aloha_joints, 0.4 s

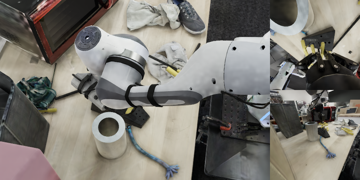R joints 80 45 -75 -109 34 107 112, 546 131 115, -14 -17 -98, 85 -52 -3, 20. Camera 393 650 1026, 9 -50 -86, -98 -18 -1
[1.401, 0.783, -1.315, -1.896, 0.602, 1.864, 1.950, 0.23]

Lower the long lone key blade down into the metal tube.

[1.405, 0.767, -1.339, -1.862, 0.581, 1.820, 1.954, 0.23]
